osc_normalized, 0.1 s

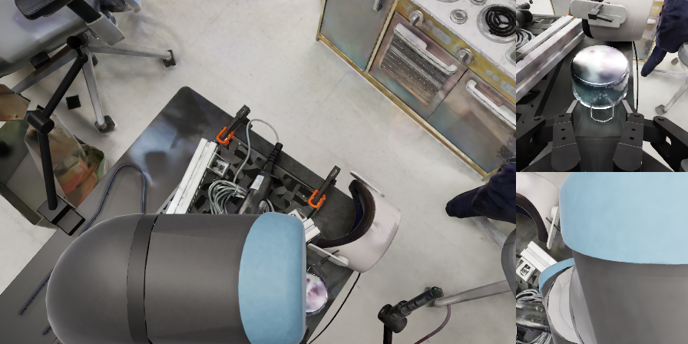R 251 -53 43, 19 76 -62, 97 -24 0, 46. Camera 188 -81 1073, -8 30 -95, 96 27 0

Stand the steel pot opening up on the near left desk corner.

[0.016, 0.022, -0.048, -0.030, 0.004, 0.033, -0.08]
